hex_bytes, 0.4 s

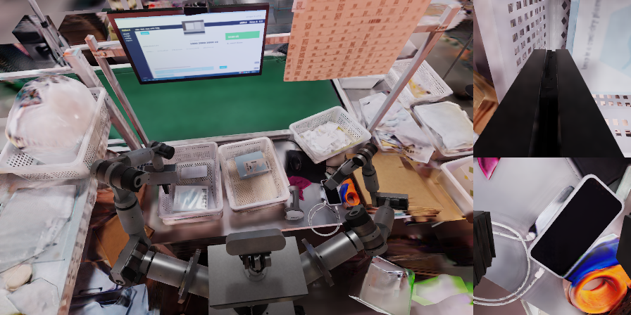R 442 1104 573, -5 98 20, 73 -10 68, 72. L -360 1053 513, -5 99 -15, 99 7 10, 0. Camera 1290, -2 84 55, 100 3 0

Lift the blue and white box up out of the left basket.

80080080080080080000D8107FC8657FE8087FDFFF
